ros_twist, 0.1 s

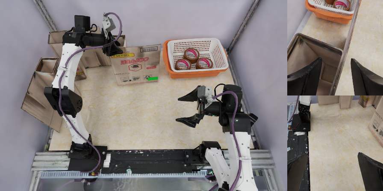R 132 -143 307, 15 98 -10, 99 -14 2, 87. L 447 140 331, 34 -86 -37, -93 -37 0, 49. Camera -176 -26 961, 49 5 -87, 5 -100 -3

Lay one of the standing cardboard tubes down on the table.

right_twist: {linear: {x: 0.000, y: 0.000, z: 0.000}, angular: {x: 0.00, y: 0.00, z: 0.00}}
right_gripper: {position: 0.087}
left_twist: {linear: {x: -0.007, y: 0.000, z: 0.014}, angular: {x: 0.00, y: 0.00, z: 0.00}}
left_gripper: {position: 0.048}
